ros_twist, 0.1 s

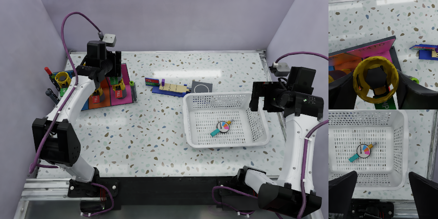R 248 -351 267, 64 1 -77, 1 -100 0, 84. L 457 233 221, 80 -10 -59, -11 -99 1, 56. Camera -165 19 967, 49 -1 -87, -1 -100 0

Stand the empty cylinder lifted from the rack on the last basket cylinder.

right_twist: {linear: {x: 0.000, y: 0.000, z: 0.000}, angular: {x: 0.00, y: 0.00, z: 0.00}}
right_gripper: {position: 0.086}
left_twist: {linear: {x: 0.003, y: 0.000, z: -0.025}, angular: {x: 0.01, y: 0.04, z: 0.00}}
left_gripper: {position: 0.043}
